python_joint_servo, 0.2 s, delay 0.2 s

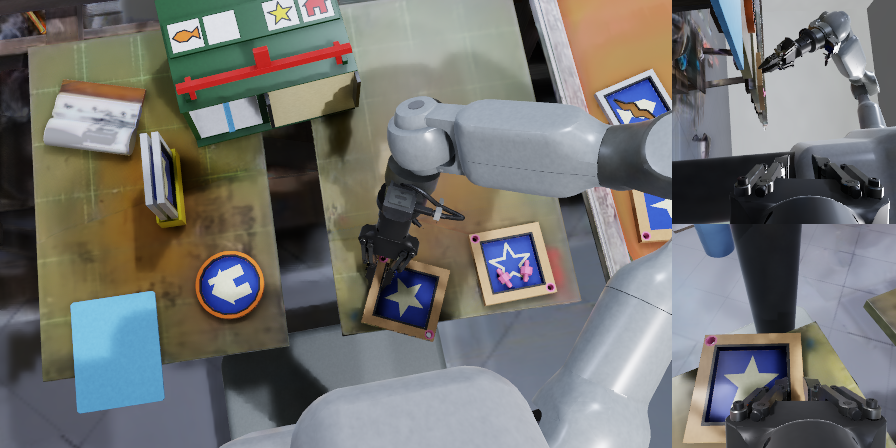R joints 46 51 -104 102 36 23 -65, 274 -92 15, -52 25 -82, 43 90 0, 18. L joints -50 8 159 -95 -92 5 87, 66 231 54, 17 -98 13, -8 12 99, 28. Camera 112 5 1153, 24 -4 -97, -18 -98 0
right.servo_j([0.802, 0.892, -1.814, 1.783, 0.621, 0.401, -1.138])
right.gripper.move(0.018)
left.servo_j([-0.865, 0.136, 2.768, -1.663, -1.607, 0.095, 1.520])
left.gripper.move(0.028)

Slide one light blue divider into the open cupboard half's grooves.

right.gripper.move(0.000)
left.servo_j([-0.730, 0.453, 2.618, -1.610, -1.766, 0.159, 1.480])
left.gripper.move(0.027)
